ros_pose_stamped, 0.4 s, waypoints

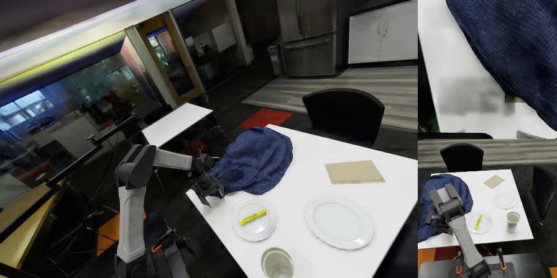R 350 153 46, 2 13 -99, 99 -10 0, 71. Camera 260 -397 692, 29 81 -50, 76 -52 -39
pose: {position: {x: 0.3501, y: 0.1533, z: 0.0460}, orientation: {x: -0.741, y: -0.669, z: -0.049, w: 0.041}}
gripper: {position: 0.0713}

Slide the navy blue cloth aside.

pose: {position: {x: 0.3919, y: 0.1934, z: 0.0362}, orientation: {x: -0.732, y: -0.678, z: -0.046, w: 0.046}}
gripper: {position: 0.0720}
